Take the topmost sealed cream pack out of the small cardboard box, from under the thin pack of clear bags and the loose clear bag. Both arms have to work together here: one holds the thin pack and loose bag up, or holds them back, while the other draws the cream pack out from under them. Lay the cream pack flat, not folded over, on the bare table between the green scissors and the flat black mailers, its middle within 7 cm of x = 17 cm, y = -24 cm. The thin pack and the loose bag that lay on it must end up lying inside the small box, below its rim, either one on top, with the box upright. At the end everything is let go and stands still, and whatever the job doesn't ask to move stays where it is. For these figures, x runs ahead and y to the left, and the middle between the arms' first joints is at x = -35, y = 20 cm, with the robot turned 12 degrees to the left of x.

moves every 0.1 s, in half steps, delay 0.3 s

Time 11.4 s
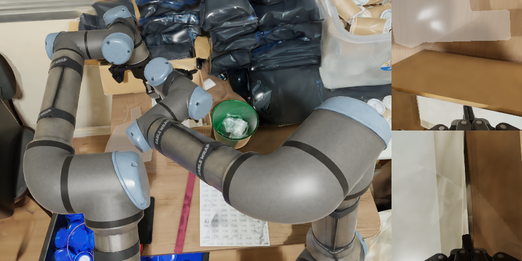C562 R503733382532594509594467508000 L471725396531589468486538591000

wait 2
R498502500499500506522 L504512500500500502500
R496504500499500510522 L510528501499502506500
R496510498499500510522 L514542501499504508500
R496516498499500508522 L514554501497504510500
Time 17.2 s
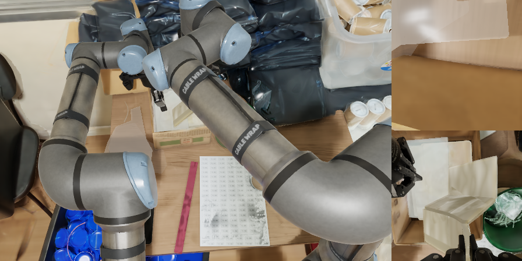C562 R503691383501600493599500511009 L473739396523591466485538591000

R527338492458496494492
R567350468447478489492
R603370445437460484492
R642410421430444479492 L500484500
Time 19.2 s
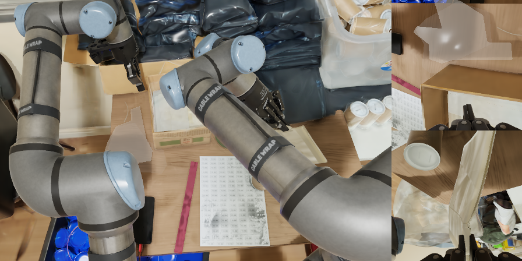C562 R567691350571562467542500591009 L458700390523591466485538591000

R620588597518430524492 L488488495
R618592597519436534492 L494492497
R614598595518442540492 L496494498
R608598586518448546492 L498496500
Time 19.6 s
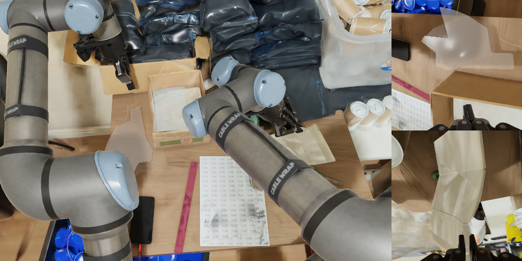C562 R581703357574566489519496598009 L453695388523591466485538591000

R601598580515454550492
R592596571513458555492
R582594566509462557492
R575594559507464559492
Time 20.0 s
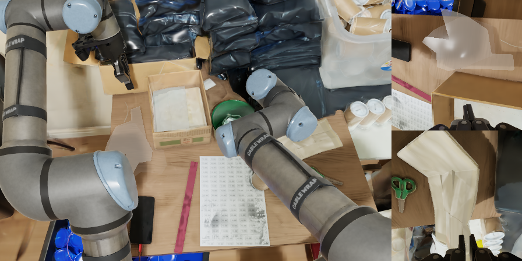C562 R594715369562578511495490599009 L452695388523591466485538591000

R569592557504466561492
R558588546503472556492
R548580541503480555492
R539576532501486550492
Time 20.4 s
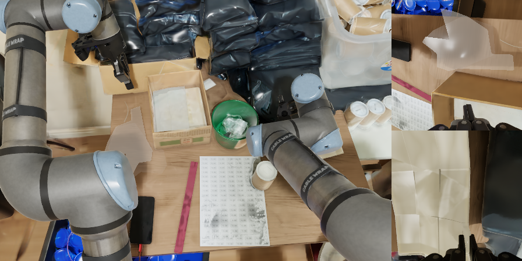C562 R604726377539589522483483597009 L452694388523591466485538591000

R534572525499490550492
R526566521500492544492
R523560516498494540492
R515544511499496528492
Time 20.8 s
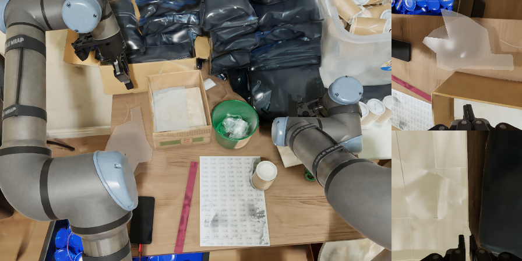C562 R610736382515596526478478595009 L452694388523591466485538591000

R509530507498498518492
R506518505499498510492
R504512502
R502508500
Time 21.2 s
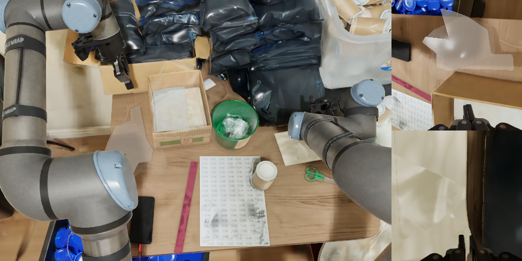C562 R613743384498597526480475595009 L452694388523591466485538591000

R500506500
R500506500
hold
hold
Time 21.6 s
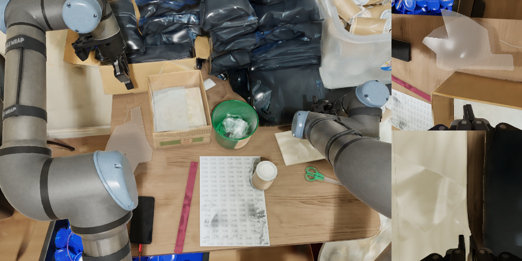C562 R614744385495597526480474594009 L452695388523591466485538591000

hold
hold
R500496500500502500521
R500492500500502500521
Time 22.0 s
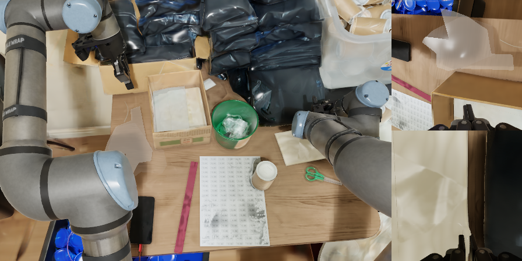C562 R614745385495597525480474594009 L452695388523591466485538591000

R500480500500502500521
R500466500500500500521
R498442500502500500513
R496422500
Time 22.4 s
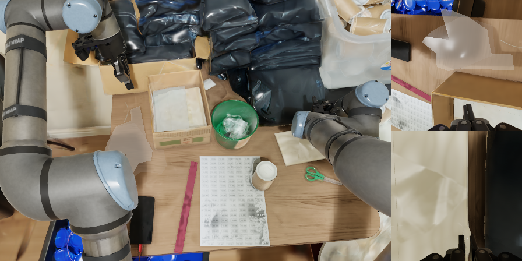C562 R614745385495597525480475595013 L452695388523591466485538591000

R488394495
R481372490
R473348485
R468332481
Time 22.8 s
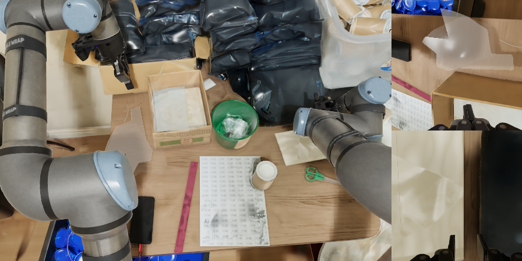C562 R614739384495597525480474595030 L452695388523591466485538591000

R468336481
R470344481
R475374484
R481398488
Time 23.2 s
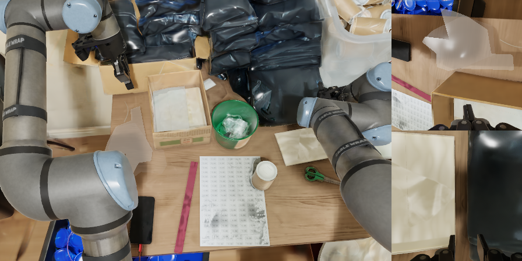C562 R610720383495597525480474595030 L452695388523591466485538591000

R487432491
R492458495
R496476498
R498486500
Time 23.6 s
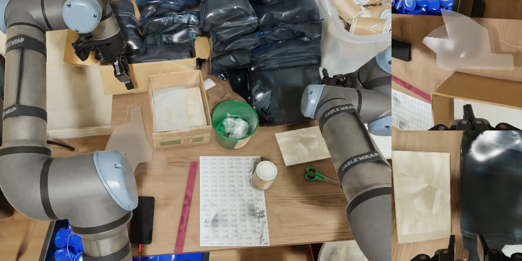C562 R608707381495597525480474595030 L452695388523591466485538591000

R498492500
R498494500
hold
hold
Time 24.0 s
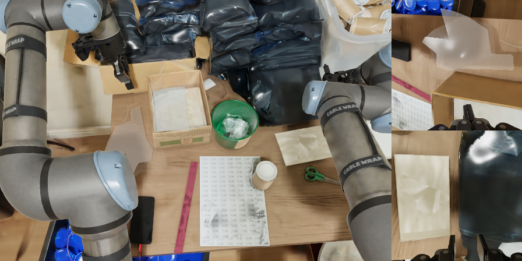C562 R607703381495597525480474595030 L452695388523591466485538591000

hold
hold
hold
hold
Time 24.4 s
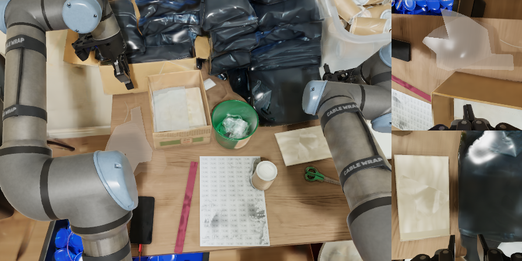C562 R607703381495597526480474594030 L452695388523591466485538591000

hold
hold
hold
hold
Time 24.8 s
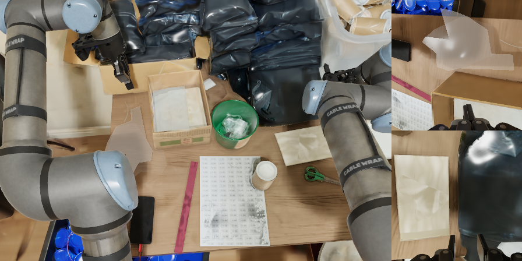C562 R607702381495596526480474594030 L452695388523591466485538591000

hold
hold
hold
hold
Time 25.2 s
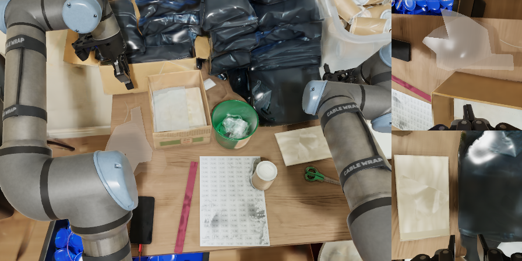C562 R607702381495596526480474594030 L452695388523591466485538591000

hold
hold
hold
hold
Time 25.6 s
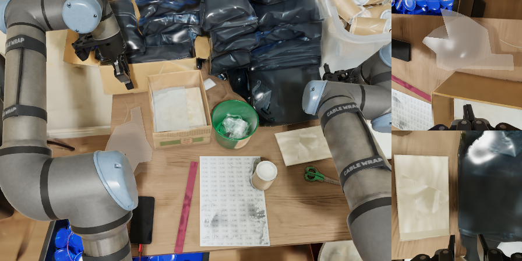C562 R607702381495596526480474594030 L452695388523591466485538591000

done
